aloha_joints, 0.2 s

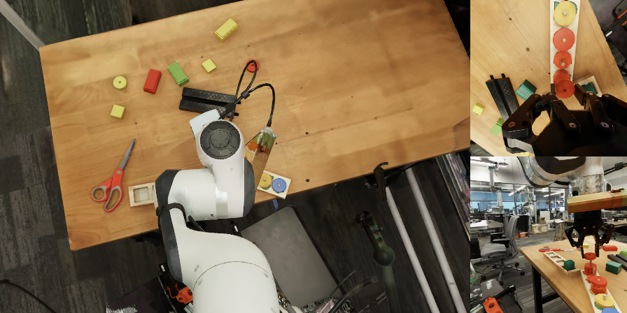R joints -21 -23 2 -162 4 147 -65, 371 -122 82, 14 -4 -99, -68 72 -12, 35. Camera 119 -40 1118, 23 -11 -97, -44 -90 0
[-0.359, -0.406, 0.043, -2.832, 0.072, 2.568, -1.141, 0.43]

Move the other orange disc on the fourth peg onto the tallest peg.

[-0.360, -0.371, 0.047, -2.819, 0.070, 2.585, -1.138, 0.00]
